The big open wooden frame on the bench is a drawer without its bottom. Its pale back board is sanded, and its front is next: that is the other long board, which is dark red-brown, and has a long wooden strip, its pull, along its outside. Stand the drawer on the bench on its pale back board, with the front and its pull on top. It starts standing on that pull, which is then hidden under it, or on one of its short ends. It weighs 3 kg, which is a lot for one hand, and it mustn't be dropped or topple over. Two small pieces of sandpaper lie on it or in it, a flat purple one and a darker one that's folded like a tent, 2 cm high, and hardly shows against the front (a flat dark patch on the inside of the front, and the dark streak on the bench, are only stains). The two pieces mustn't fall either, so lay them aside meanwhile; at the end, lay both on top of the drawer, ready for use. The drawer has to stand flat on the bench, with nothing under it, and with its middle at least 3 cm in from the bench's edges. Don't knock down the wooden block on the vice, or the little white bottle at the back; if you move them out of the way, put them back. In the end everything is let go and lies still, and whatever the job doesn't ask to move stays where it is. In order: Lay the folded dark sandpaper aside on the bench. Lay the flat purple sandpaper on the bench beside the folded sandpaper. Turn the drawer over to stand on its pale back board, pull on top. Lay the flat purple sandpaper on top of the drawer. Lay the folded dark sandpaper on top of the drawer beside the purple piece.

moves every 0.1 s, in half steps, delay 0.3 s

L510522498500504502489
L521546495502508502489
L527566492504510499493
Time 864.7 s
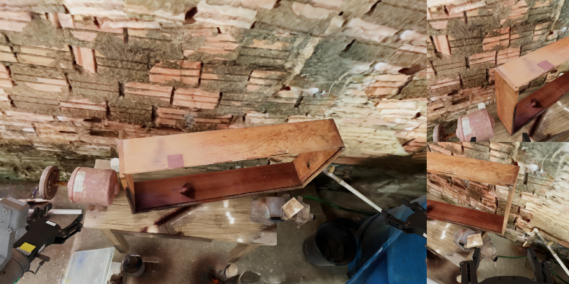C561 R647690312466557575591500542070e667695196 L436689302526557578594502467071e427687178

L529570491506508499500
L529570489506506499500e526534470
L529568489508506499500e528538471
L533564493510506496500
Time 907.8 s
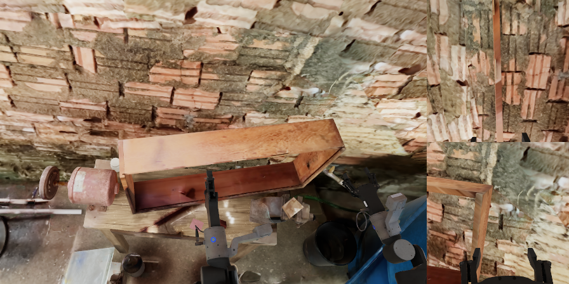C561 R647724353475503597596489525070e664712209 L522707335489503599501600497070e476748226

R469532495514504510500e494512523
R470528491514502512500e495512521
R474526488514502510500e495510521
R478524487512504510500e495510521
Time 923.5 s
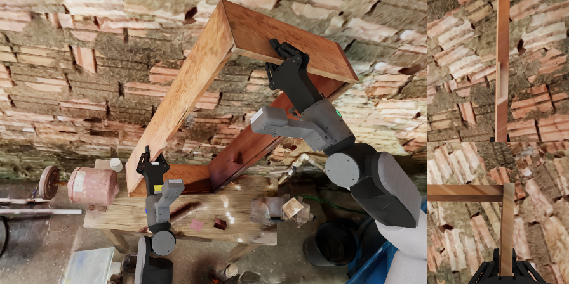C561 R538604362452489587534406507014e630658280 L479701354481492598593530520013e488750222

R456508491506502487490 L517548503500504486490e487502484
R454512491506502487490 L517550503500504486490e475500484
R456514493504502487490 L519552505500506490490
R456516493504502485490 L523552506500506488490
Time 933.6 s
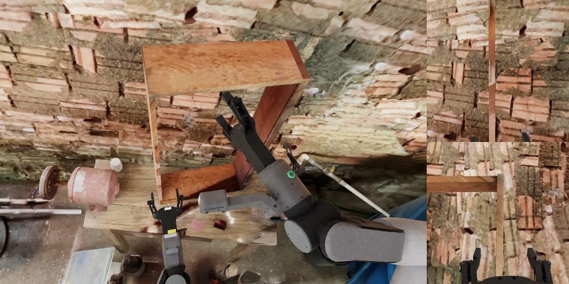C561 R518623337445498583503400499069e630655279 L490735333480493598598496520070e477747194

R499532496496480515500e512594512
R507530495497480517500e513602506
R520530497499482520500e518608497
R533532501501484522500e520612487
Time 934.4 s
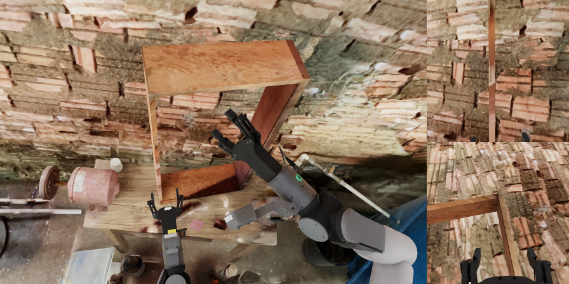C561 R520630333427482566524403500069e635688280 L490735333480493598598496520070e477747194

R573546503504500515500e524594433
R575550500506504513500e523586426
R570552495506504509500e522574422
R566554492505504507500e522562420
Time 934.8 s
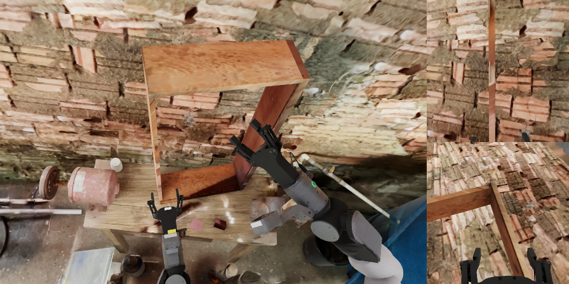C561 R533635333427468561537407497069e639708271 L490735333480493598598496520070e477747194

R561552488505506505500e522552420
R554552485504506501500e520542422
R546546481504504497500e517532428
R538542482504504497500e516524437
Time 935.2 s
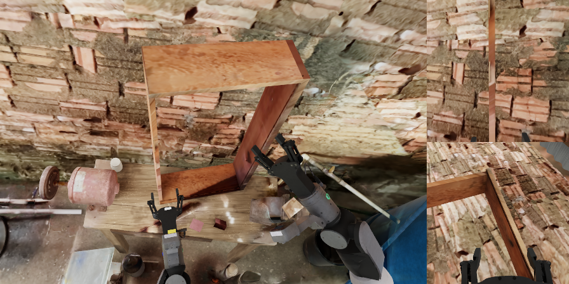C561 R547644330431460560543410489069e643722256 L490735333480493598598496520070e477747194

R528536483504504497500e514516445
R520532487501502496500e511512456
R515524490501502496500e507508467
R509516494e505504479
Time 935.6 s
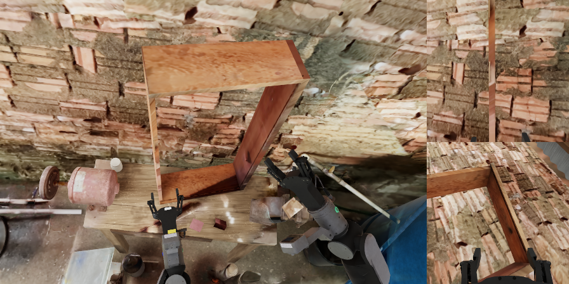C561 R555651326432458560542411484069e647729243 L490735333480493598598496520070e477747194

R503508495e502502489
hold
hold
hold
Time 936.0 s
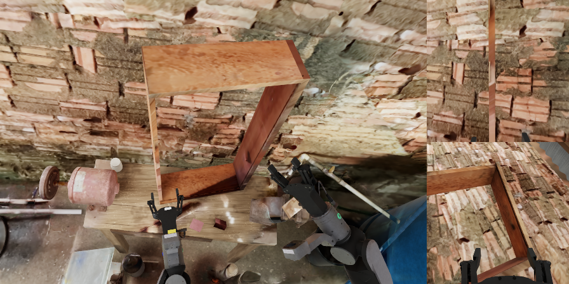C561 R558655324432459560540410483069e648730237 L490735333480493598598496520070e477747194

hold
R500500502499498504500e498502500
R501502506492494515500e496504499
R504508514482492529500e493506497
R510516527472490541500e493508495
R516530540463490550500e489512494
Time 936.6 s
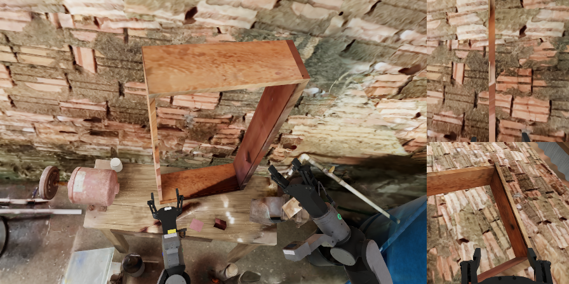C561 R558655324432457560543411484069e648730236 L490735333480493598598496520070e477747194

R523552555456494556500e489514492
R527580567448498557500e489514492
R530610574442502556500e486514490
R527636571439506552500e486514490
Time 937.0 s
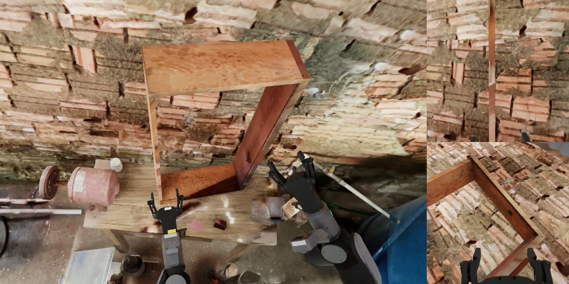C561 R562658330444450566570429505069e647732236 L490735333480493598598496520070e477747194

R520658562436510545500e486514490
R513670546437512534500e486512490
R507664529443512525500e489512492
R502648514452510518500e491510493
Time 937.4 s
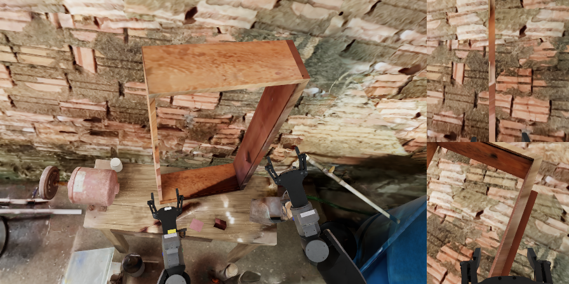C561 R569681345465463586592470524069e644734234 L490735333480493598598496520070e477747194

R498616502463508512500e493506495
R498572498477506506500e495504497
R496528499490502504500e496502499
R498508500
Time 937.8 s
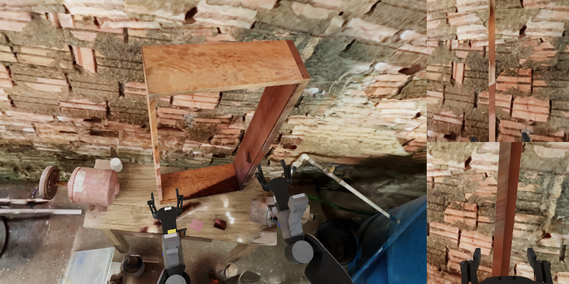C561 R571713351477494597597496523069e642736232 L490735333480493598598496520070e477747194

hold
R500504500
hold
hold
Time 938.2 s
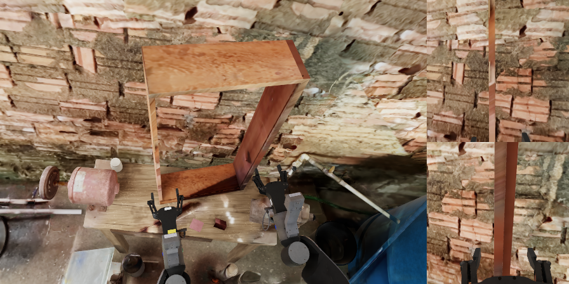C561 R570718350479500598598500521069e642737232 L490735333480493598598496520070e476747194

L500496500500504514500
L502492502500506528500
L513470504501506532500
L523448504505506532500
L529424506509506533500
L533418507509508533500
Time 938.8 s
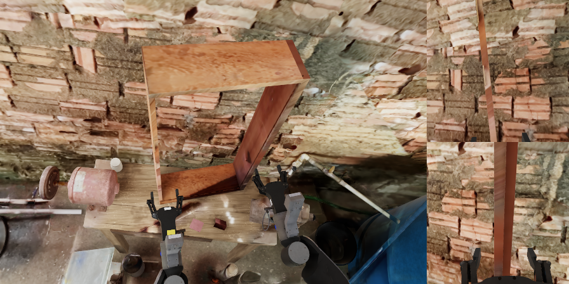C561 R570719350479500598598500521069e642737232 L491733333483491598598510517070e473747194

L536410509511508531500
L534410509511508531500e485500535
L532412511513510530500e484498537
L526416512515508528500
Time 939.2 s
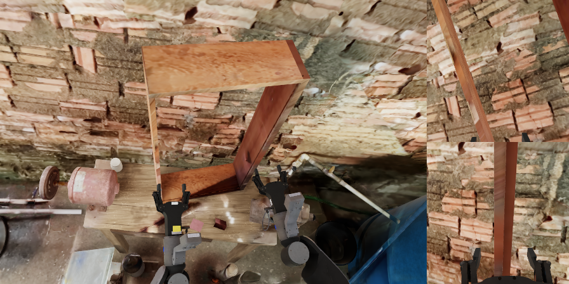C561 R570719350479500598598500521069e642737232 L496719334491483598593533514070e467746199

L523420515513508528500
L525424514513512530500
L523424515515512530500
L519426515515512530500
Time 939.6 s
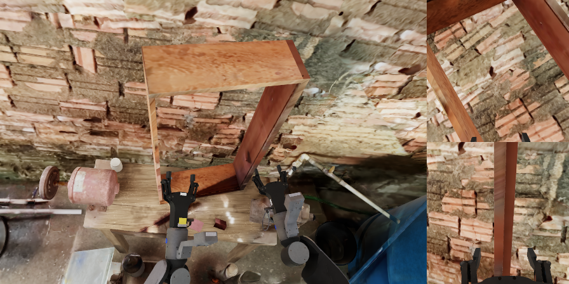C561 R570719350479500598598500521069e642737232 L503702336502474596585551512070e462745207

L517428516515512530500
L515430516517510530500
L513434520515510528500e473474545
L513436520515512528500
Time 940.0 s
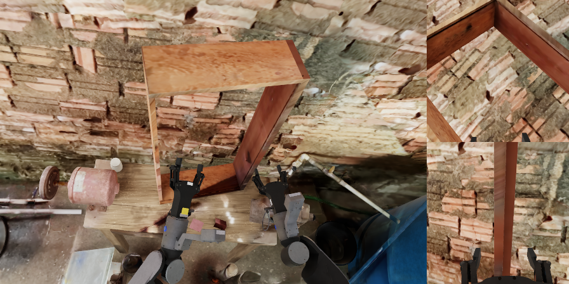C561 R570719350479500598598500521069e642737232 L508688339518467593573568510070e454740217

L513426518515510530500
L515424518511508531500
L522410513509506531500
L526402510507502531500
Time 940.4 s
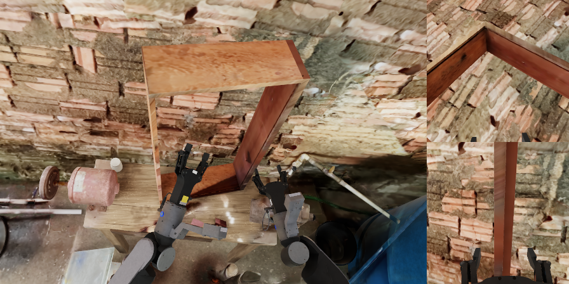C561 R570719350479500598598500521069e642737232 L513676342534464587558581511070e447734226

L533396501502494528500
L538394494498490527500
L546392481495486521500
L545394475492480515500e534412610
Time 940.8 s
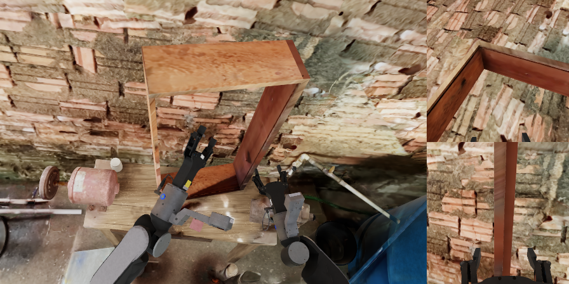C561 R570719350479500598598500521069e642737232 L518658346543472586536593512070e443722243

L554398467490480514500e540386609
L554400467490480514500
L548406472491480520500
L543410479492482524500
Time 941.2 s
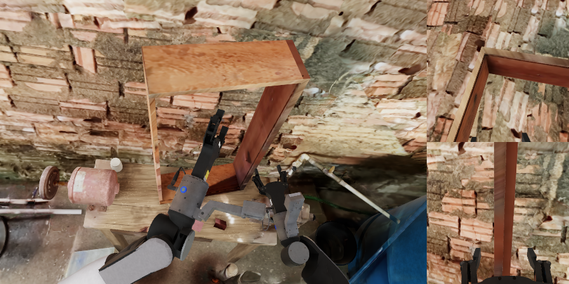C561 R570719350479500598598500521069e642737232 L524642344534485593523597508070e446707259

L529438489499490518500
L514466500502498514500
L508496511498500512500
L506496511500500512500
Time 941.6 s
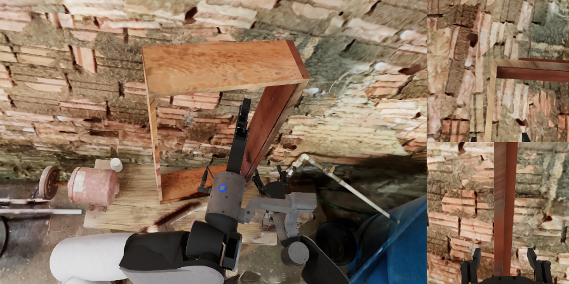C561 R570719350479500598598500521069e642737232 L533627339523497597509600501070e452678272

L506498509500502512500
L505498507497502509500e493476491
L501498504e493478491
L496494501
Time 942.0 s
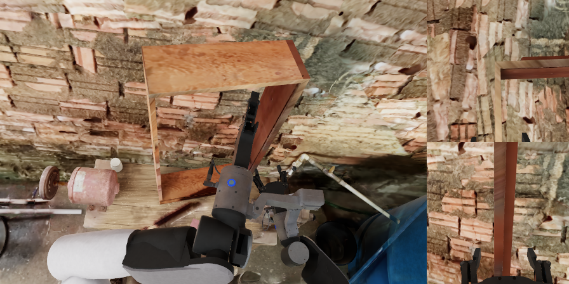C561 R570719350479500598598500521069e642737232 L534624341523498597499600502070e453672273

hold
hold
hold
hold
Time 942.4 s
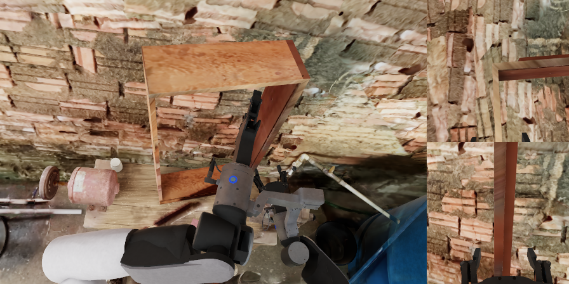C561 R570719350479500598598500521069e641737232 L535624342523500597496600501070e452669272

hold
R493500530 L507498529
R487498559502498498500 L515498558
R486492567 L520504564
R493490546 L515506542
R491492536 L511504533
R491496536 L512502535
R491496534 L511504533
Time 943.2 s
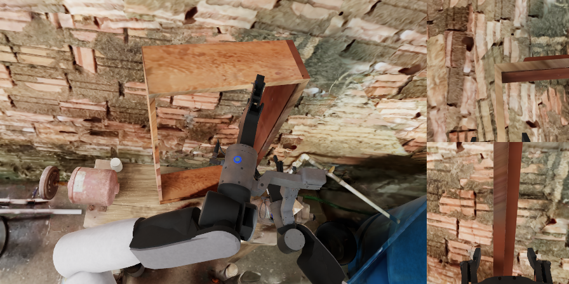C561 R568719360478500598598499522069e637738239 L537623351523499597496600501070e456670274

R492494528 L510504527
R494494523 L509504521
R497494519 L507504517
R496494515 L506504513
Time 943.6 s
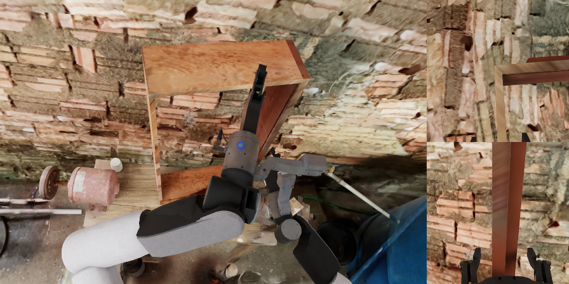C561 R567720367478500598598499522069e634738243 L538623358523500597496600501070e459671276

R496494513 L506502511
R496494511 L508502511
R498494511 L506502509
R496494511 L506504509
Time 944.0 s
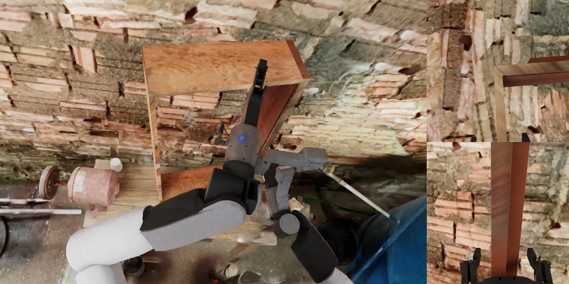C561 R566719370478500598598499522069e632738246 L539623361523500597496600501070e461671277

R497494509 L506504509
R497494505 L505502505
R498496502 L504502501
R498496500 L504502499
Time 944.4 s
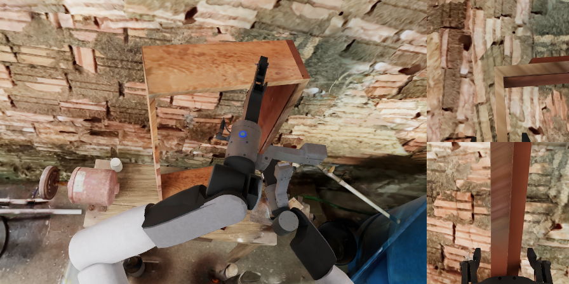C561 R566719372478500598598499522069e631737247 L540623363523500597496600501070e462671278

R500496500 L504502499
R500494500 L504502499
R500496500 L504500499
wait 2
R500498500500500500460 L500500500502500500460
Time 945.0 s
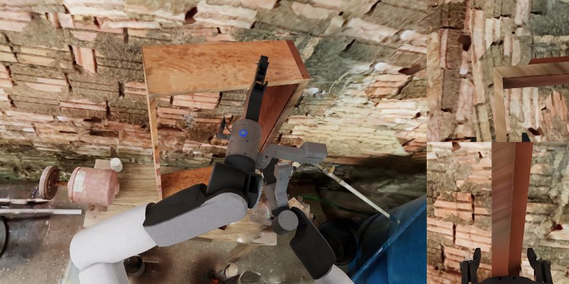C561 R566719372478500598598499522069e631737248 L540624364523500597496600501070e462672278

R500498500500500500460 L500500500502500500460
R500500502500500500460 L500502498500500500460
R498500500500500500461 L498500498500498500462
R496500499500500500462 L498498500500498500474
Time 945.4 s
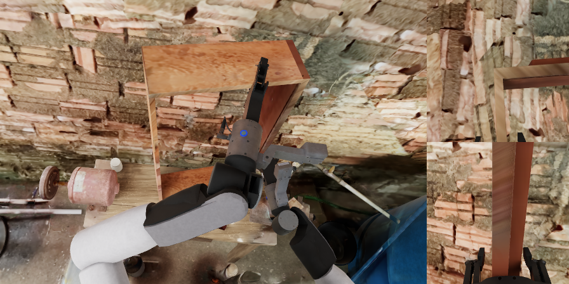C561 R566719372478500598598499522048e631737248 L540624364523499597496600501048e462672278

R496500499500500500462 L500496500502500500486
R496500499500500500462 L500496500502500500486
L500496500502500500486
hold
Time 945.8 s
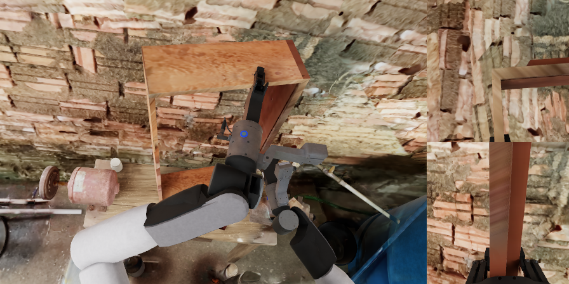C561 R566719373479500598598499521039e631737248 L540624364523500597496600501014e462672278

hold
R498492498 L500488498
R498484498 L500482498
R498468498 L500464498
R498450498 L501446496
R498452500 L501450492
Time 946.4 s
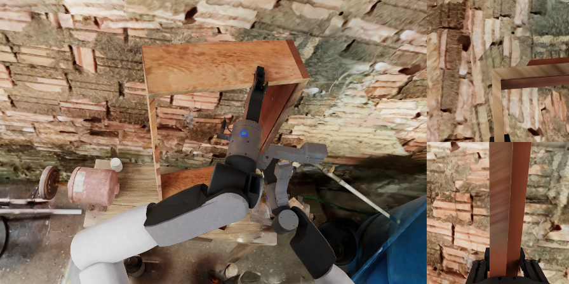C561 R566719373479500598598499521039e631737248 L540624364523500597496600501014e463672278

R502458502509500503490 L506456485508502499490
R504468501507500503490 L508466485508502499490
R504472501507500503490 L506468487506502497490
R504472501507500503490 L506468487506502497490
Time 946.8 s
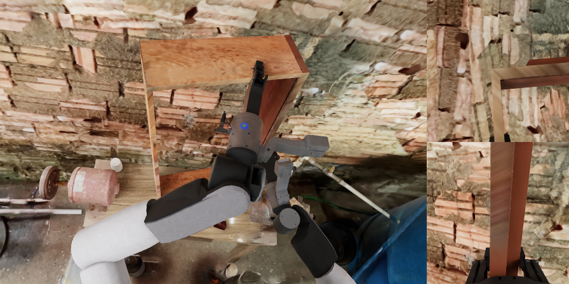C561 R565717372478503598598499522039e631737249 L539622365522503598496600498014e464669278

R504472501507500503490 L506470487508502499490
R502478502 L502476489506502499490
R502486502 L501484494
R500492500 L499488496
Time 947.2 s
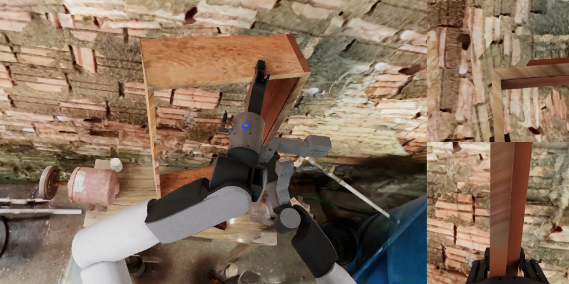C561 R565715372478502597597499522039e631737249 L540620365522502597496600498014e464668278

R500496500 L500492498
L500494498
L500496500
hold
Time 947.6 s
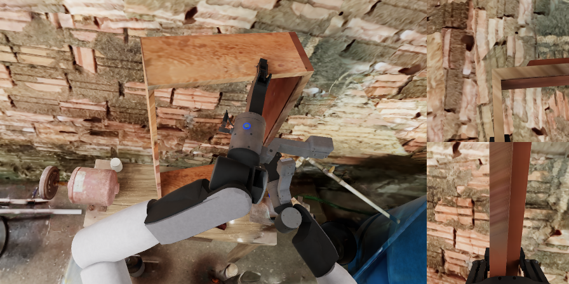C561 R566713373478500598598499522039e631736250 L540619364523501597496600500014e464668278

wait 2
R502494500500500498490 L494494499502500498490
R502484500501500496490 L488488498501500494490
R504474501501500492490 L477482496501498492490
R507470503500500488490 L471480496502498489490
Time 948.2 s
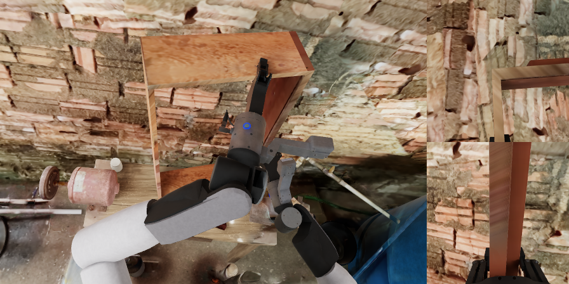C561 R566712373478500598598499522039e631736250 L540618364523500597496600501014e464668278

R509464503502500488490 L469478495502500488490
R509462503502500488490 L467478493502500488490
R507464503502500488490 L465482493502498488490
R509464505504500487490 L465484493502498488490
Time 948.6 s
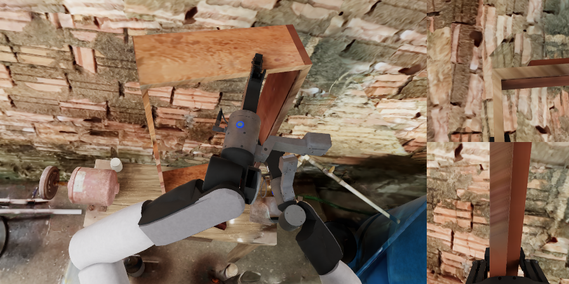C561 R567706373478500598597493522039e633734252 L536614363522497597502600502014e463668277

R509464505504500485490 L467486495502500488490
R509464505502500486490 L465488495502500486490
R509466503502500486490 L465492495502500486490
R509468503504500487490 L467494495502500488490
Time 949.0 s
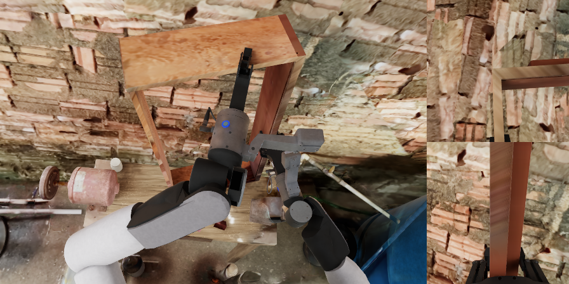C561 R568699373477500597596484523039e635730255 L530609361521493597511599505014e460670277

R509468503504500487490 L467496495502500488490
R509470505502502486490 L467498495500500488490
R507470505504502485490 L467500493500500488490
R509470505504502487490 L468502493502500488490
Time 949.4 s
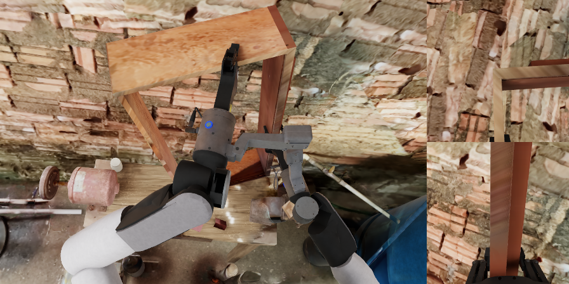C561 R569691374476500597594475523039e637726259 L523606360520488597521598507014e458673276

R511472504504502487490 L469506495502500488490e496534499
R509474505504502487490 L469510495500500488490
R509474505504502485490 L469510495500500488490
R511474504504502485490 L469512495502500488490
